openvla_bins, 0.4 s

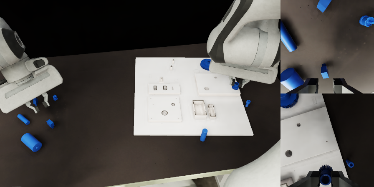R 323 -36 881, 0 68 73, 95 22 -21, 14. L -318 41 844, 38 85 36, 78 -50 37, 20. Camera 716, 0 -68 -73

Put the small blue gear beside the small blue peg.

166 184 103 128 128 128 0 108 105 144 179 154 191 85
